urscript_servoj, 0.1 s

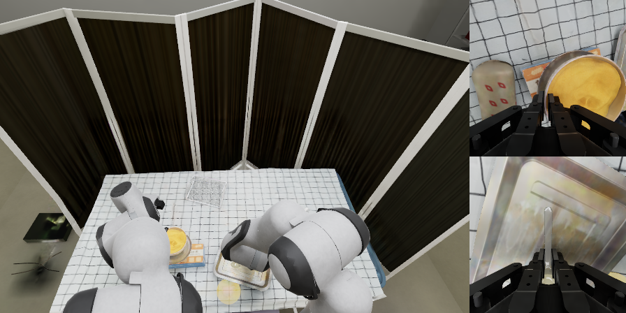R joints 20 8 9 -161 47 169 19, 322 -98 31, -3 17 -99, -99 -14 0, 8. L joints 50 -27 -45 -158 -39 129 2, 362 264 179, 0 -18 -98, -21 -96 17, 5. Camera -102 -3 1133, 69 -3 -72, -1 -100 3
servoj([0.3491, 0.1433, 0.1514, -2.8105, 0.8191, 2.9505, 0.3378]) # right
rq_move(230) # right
servoj([0.8726, -0.4705, -0.7894, -2.7526, -0.6721, 2.2538, 0.0431]) # left
rq_move(240) # left

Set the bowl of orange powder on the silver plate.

servoj([0.3493, 0.1333, 0.1492, -2.8168, 0.8155, 2.9466, 0.3415]) # right
rq_move(254) # right
servoj([0.8712, -0.4744, -0.7882, -2.7540, -0.6722, 2.2479, 0.0429]) # left
rq_move(255) # left
